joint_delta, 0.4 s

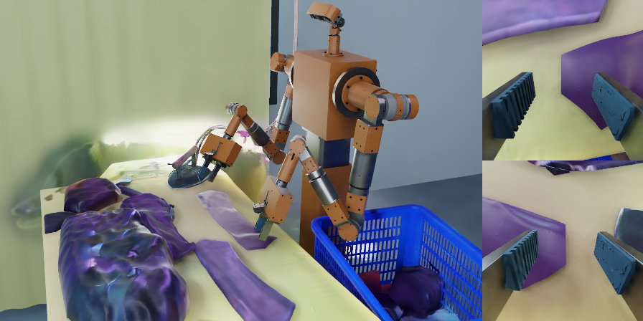R joints 105 -85 -93 -125 17 101 -8, 396 -220 67, 58 23 -78, 36 -93 -1, 53. L joints -94 -94 132 -141 15 127 -21, 366 268 63, 36 -6 -93, -17 -99 -1, 53. Camera 942 1678 850, -32 -88 -34, -94 34 0

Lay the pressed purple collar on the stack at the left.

R511495492513495501497498 L506496517495516499494499
